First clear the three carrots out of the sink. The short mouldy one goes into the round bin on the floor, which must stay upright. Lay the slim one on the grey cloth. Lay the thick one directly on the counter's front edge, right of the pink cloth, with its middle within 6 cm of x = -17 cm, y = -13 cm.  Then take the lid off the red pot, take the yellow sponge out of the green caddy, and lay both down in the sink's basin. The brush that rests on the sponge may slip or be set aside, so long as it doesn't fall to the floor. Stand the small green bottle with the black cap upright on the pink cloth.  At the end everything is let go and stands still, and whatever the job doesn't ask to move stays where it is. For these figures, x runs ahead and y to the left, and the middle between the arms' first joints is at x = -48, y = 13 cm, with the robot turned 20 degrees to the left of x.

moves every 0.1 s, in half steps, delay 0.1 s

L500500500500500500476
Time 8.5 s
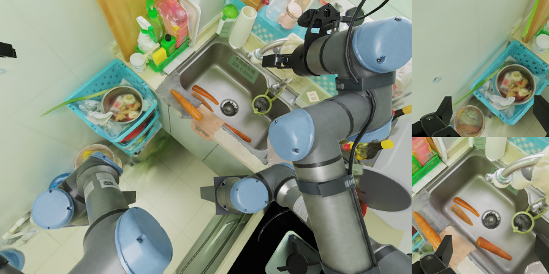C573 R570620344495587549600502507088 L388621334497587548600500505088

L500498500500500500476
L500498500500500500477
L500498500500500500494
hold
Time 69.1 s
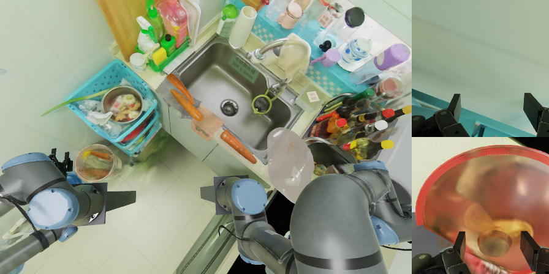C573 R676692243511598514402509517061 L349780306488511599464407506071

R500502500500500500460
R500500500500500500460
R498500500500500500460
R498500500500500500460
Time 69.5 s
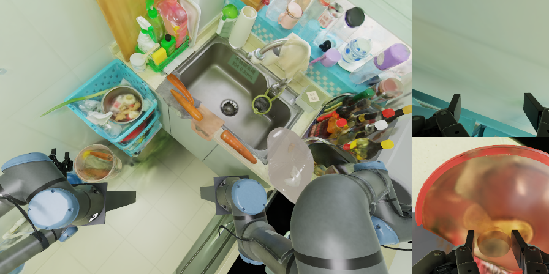C573 R676692243511598514402509517042 L349780306488511599464407506071

R498498500500500500460
R500488498500500500460
R498476496
R500470496
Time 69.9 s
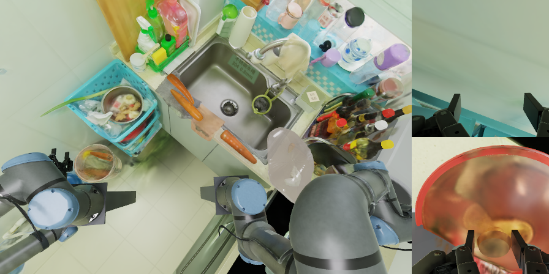C573 R676691243510599513402508517042 L349780306488511599464407506071

R497470492
R495470488
R493472489
R491476487
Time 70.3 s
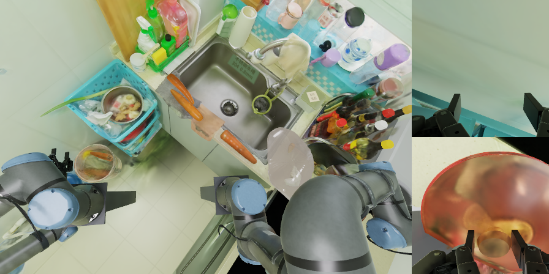C573 R674686241511599513402508517042 L349780306488511599464407506071

R488478483
R490478483
R490478483
R488478483
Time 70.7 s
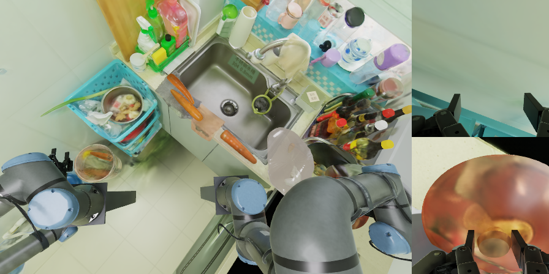C573 R672683239511599513402508517042 L349780306488511599464407506071

R488478481
R495486490
R502492496
R502496500
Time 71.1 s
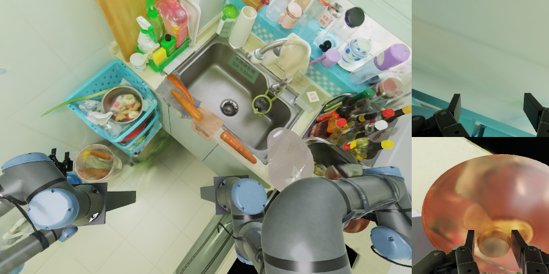C573 R670681236511599513402508517042 L349780306488511599464407506071

R502496500
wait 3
R494494503
R469484511
R432474521
R396470527498500502490
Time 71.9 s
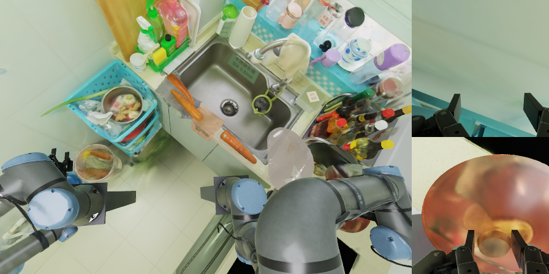C573 R665678238511598514402509517042 L349780306488511599464407506071

R372472526
R359480521
R353492514
R360506507498502502490
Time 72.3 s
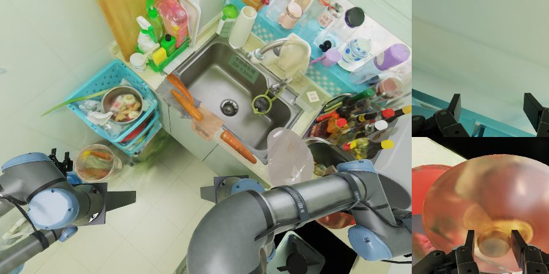C573 R641674242510599513402508517042 L349780306488511599464407506071

R373518500
R395526495
R421526494
R451520495
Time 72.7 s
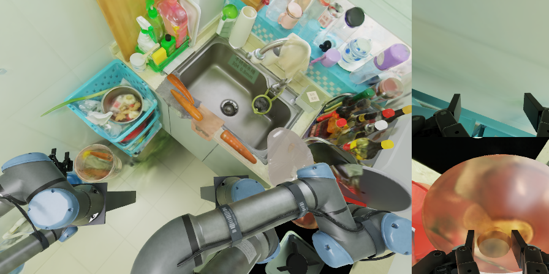C573 R621677242510599513402508517042 L349780306488511599464407506071

R480510498
R494506499
hold
hold
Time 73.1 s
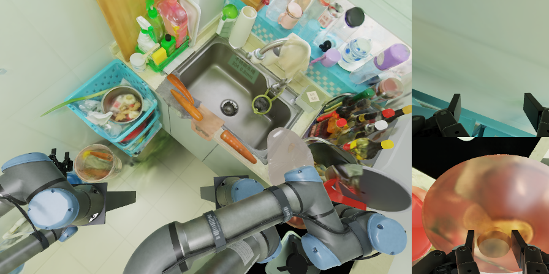C573 R618678242510599513402508517042 L349780306488511599464407506071

hold
R502502502
R505502512500498502490
R509502529500494502490
R513502547500490500490
R515500565500486500490
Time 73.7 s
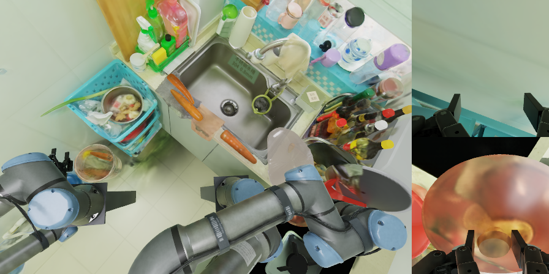C573 R619679246509599513401507514042 L349780306488511599464407506071

R514502577498484500490
R510502589498482502490
R505502602500480500490
R496502613500478500490
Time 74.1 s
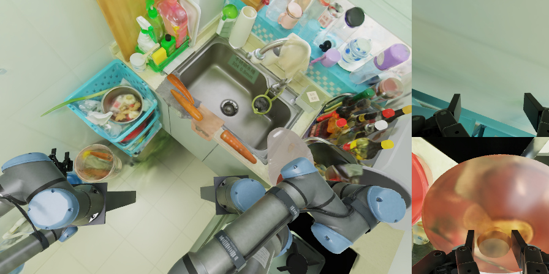C573 R621679261506599513400506503042 L349780306488511599464407506071

R485504622500478500490
R471504626498476500490
R457504627500476500490
R443504627500474500490
